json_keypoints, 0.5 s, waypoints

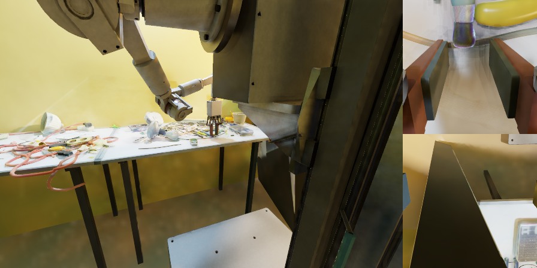R 192 -471 360, 0 1 -100, 3 100 1, 78. L 485 -59 30, 0 -1 -100, 25 -97 1, 30. Camera -324 312 302, 90 -32 -30, -34 -94 0
{"right": {"points": [191.1, -472.2, 480.4, 190.0, -519.6, 359.7, 193.3, -421.5, 361.1]}, "left": {"points": [484.6, -58.0, 149.6, 491.1, -82.8, 29.7, 478.5, -34.7, 29.4]}}

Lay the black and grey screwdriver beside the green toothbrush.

{"right": {"points": [191.0, -472.0, 480.4, 189.8, -519.3, 359.7, 193.2, -421.2, 361.2]}, "left": {"points": [485.5, -58.2, 139.3, 492.0, -83.1, 19.4, 479.1, -34.7, 19.1]}}
